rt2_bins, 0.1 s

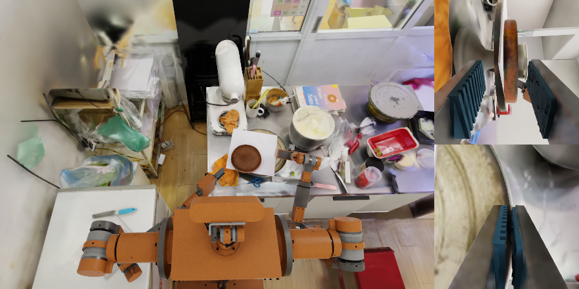R 513 -377 128, 51 -11 -86, -21 -98 0, 3. L 417 -17 121, 70 -72 -3, 2 -2 100, 32. Camera -93 27 1368, 48 -2 -88, -2 -100 1

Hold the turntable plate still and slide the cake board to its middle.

0 130 128 130 127 126 128 250 133 122 126 128 129 127 182
